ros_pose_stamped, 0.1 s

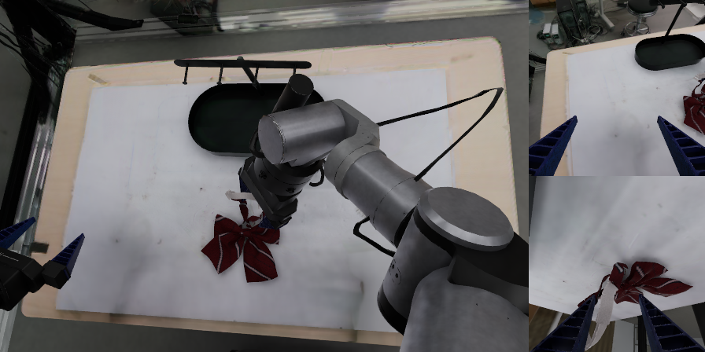R 307 16 57, -17 44 -88, -80 -58 -13, 56. L 241 322 202, 79 -20 -58, -25 -97 0, 103. Camera 149 -198 859, 26 23 -94, 6 -97 -22
right_pose: {position: {x: 0.3071, y: 0.0160, z: 0.0572}, orientation: {x: -0.871, y: 0.427, z: 0.178, w: 0.163}}
right_gripper: {position: 0.0564}
left_pose: {position: {x: 0.2412, y: 0.3224, z: 0.2021}, orientation: {x: 0.882, y: -0.112, z: 0.454, w: 0.058}}
left_gripper: {position: 0.1034}

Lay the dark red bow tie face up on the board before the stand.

right_pose: {position: {x: 0.3264, y: 0.0155, z: 0.0917}, orientation: {x: -0.871, y: 0.427, z: 0.177, w: 0.167}}
right_gripper: {position: 0.0596}
